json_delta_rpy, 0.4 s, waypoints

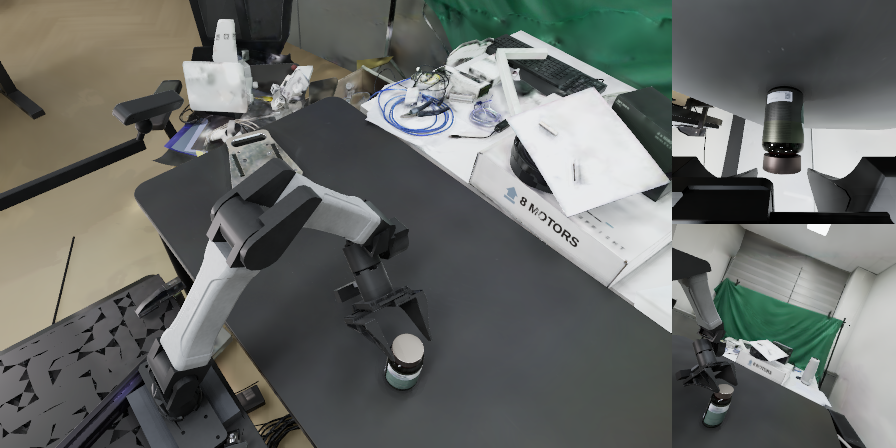R 349 -174 129, -14 -80 -58, 99 -15 -4, 74. Camera 28 -381 862, 40 51 -76, 79 -62 0

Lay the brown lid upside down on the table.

{"arm": {"position": {"x": -2.1, "y": 0.9, "z": -16.6}, "rotation": {"roll": -10.1, "pitch": 0.0, "yaw": 0.2}}}
